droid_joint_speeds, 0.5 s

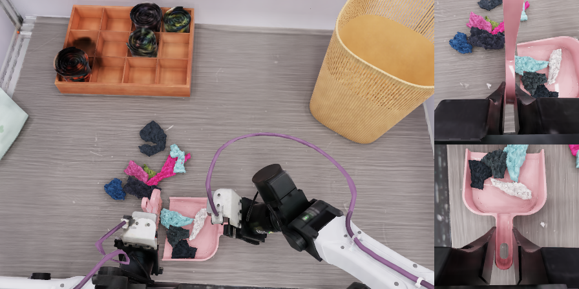R joints 40 74 33 -14 -33 -38, 164 -66 59, 0 73 -69, 100 -1 -1, 25. L joints -88 77 34 -36 -61 -78, 139 102 72, 88 -6 -48, -7 -100 -1, 10. Camera 4 -33 863, 40 1 -92, 5 -100 2

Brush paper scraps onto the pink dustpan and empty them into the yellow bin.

[0.00, 0.00, 0.00, 0.00, 0.00, 0.00, 1.00, -0.02, 0.30, 0.28, -0.05, -0.01, -0.07, 1.00]
